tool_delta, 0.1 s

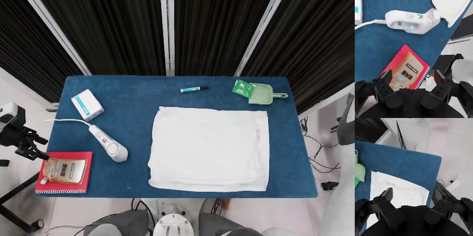R 497 553 137, 0 100 0, 19 0 -98, 85. L -470 685 152, 44 87 -20, 56 -44 -70, 85. Camera 858, 1 93 38, 100 -1 0

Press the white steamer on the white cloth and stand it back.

R500500500500500500501 L526505503510487528501
